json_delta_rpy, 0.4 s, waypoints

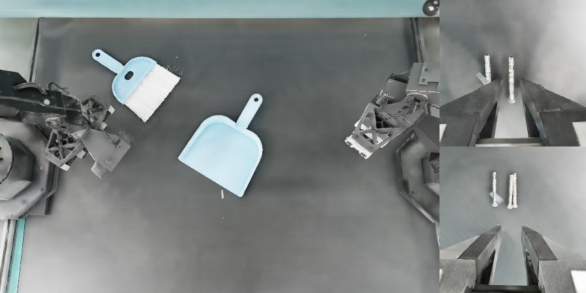R 64 -269 96, -1 0 -100, -74 67 0, 15. L 61 282 13, 1 0 -100, -83 55 0, 14. Camera -166 -7 806, 27 2 -96, 1 -100 -2

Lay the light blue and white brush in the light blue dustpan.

{"right": {"position": {"x": -0.1, "y": -0.2, "z": -0.1}, "rotation": {"roll": -0.1, "pitch": 0.0, "yaw": 0.0}}, "left": {"position": {"x": 5.2, "y": -0.9, "z": 41.5}, "rotation": {"roll": -0.2, "pitch": 0.2, "yaw": -0.1}, "grip": 0.23}}
